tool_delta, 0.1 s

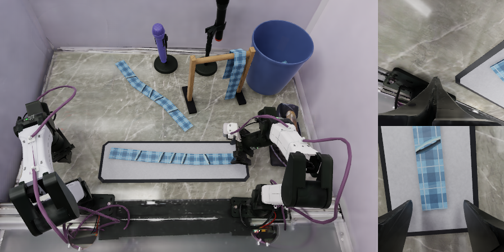R 213 921 410, -72 70 4, 4 -1 100, 76. L -372 890 356, -9 99 12, 75 -1 66, 0. Camera 980, 5 87 49, 100 -6 0

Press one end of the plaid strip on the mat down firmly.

R520499465491495518501 L490527508502501495500
